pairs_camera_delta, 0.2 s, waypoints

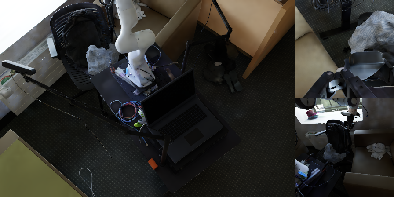R -307 -726 2315, 19 85 49, -94 30 -16, 52. Camera 1856, 1 -45 -90

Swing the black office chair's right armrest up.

position x=+1 y=-2 z=-9 rotation rx=+0.0 ry=-0.2 rz=-0.4 grip=-40
